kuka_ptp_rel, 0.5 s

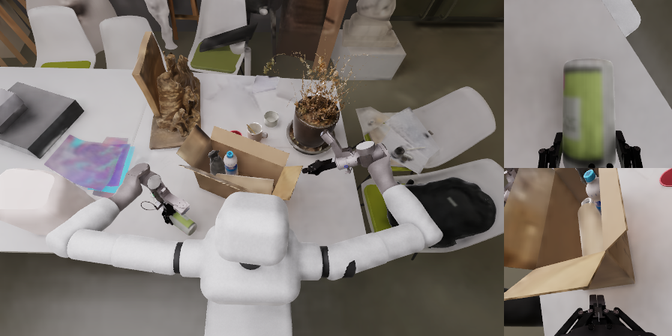R joints 88 73 -96 -88 69 32 68, 404 -217 243, -1 83 -55, 81 -31 -49, 0. L joints -103 83 127 -108 -9 -14 -77, 241 336 81, -29 -22 -93, -82 55 12, 64. Camera -140 2 1215, 49 0 -87, 3 -100 1

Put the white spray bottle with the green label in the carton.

R: PTP_REL {A1 -0.89, A2 0.76, A3 -0.49, A4 -2.96, A5 0.33, A6 -0.72, A7 -0.35}
L: GRIP(23.0)
